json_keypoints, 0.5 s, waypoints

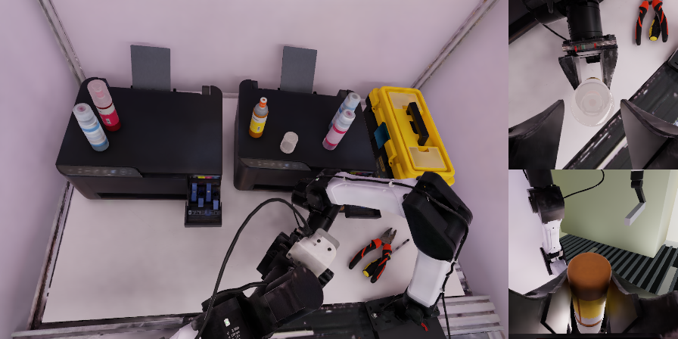R 135 -4 145, -70 66 -29, -70 -71 9, 35. L 128 15 228, 52 -69 -50, -78 -62 6, 60. Camera 36 211 821, 46 -22 -86, -20 -97 15
{"right": {"points": [218.3, -83.0, 179.4, 154.3, 15.3, 142.1, 115.4, -23.6, 147.0]}, "left": {"points": [66.4, 97.8, 288.8, 97.4, -10.2, 230.9, 159.3, 39.4, 226.0]}}

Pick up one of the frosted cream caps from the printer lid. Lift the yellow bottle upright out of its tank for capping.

{"right": {"points": [218.7, -82.9, 180.2, 142.8, 3.5, 144.6, 128.7, -10.5, 146.2]}, "left": {"points": [58.7, 82.8, 299.0, 115.3, -18.8, 249.4, 162.9, 44.5, 238.4]}}
